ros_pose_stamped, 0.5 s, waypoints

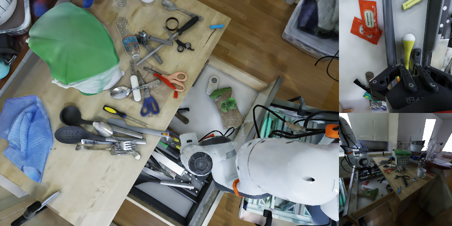R 411 71 -143, 6 -2 -100, 36 93 0, 21. Camera 497 25 754, 3 -12 -99, -97 -26 0
pose: {position: {x: 0.4113, y: 0.0705, z: -0.1427}, orientation: {x: 0.182, y: 0.983, z: -0.005, w: 0.034}}
gripper: {position: 0.0213}

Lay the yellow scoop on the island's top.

pose: {position: {x: 0.4152, y: 0.0716, z: -0.1647}, orientation: {x: 0.180, y: 0.983, z: -0.006, w: 0.035}}
gripper: {position: 0.0218}
